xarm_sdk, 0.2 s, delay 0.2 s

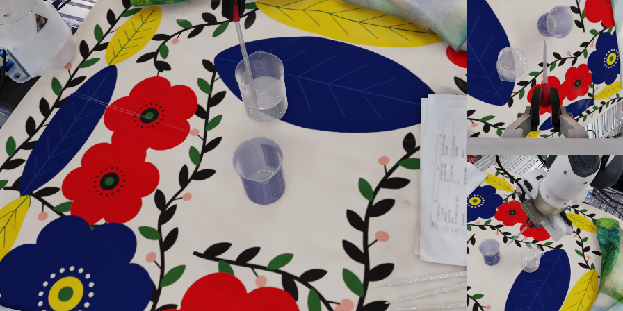R 512 11 269, -8 -36 -93, -24 -90 36, 11. Camera 852 -462 787, -37 40 -84, 88 44 -17
arm.set_servo_cartesian([512.5, 11.1, 268.9, 158.6, -0.5, -14.7])
arm.set_gripper_position(118)

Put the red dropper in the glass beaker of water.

arm.set_servo_cartesian([491.5, 60.9, 271.5, 159.1, 0.1, -14.7])
arm.set_gripper_position(103)
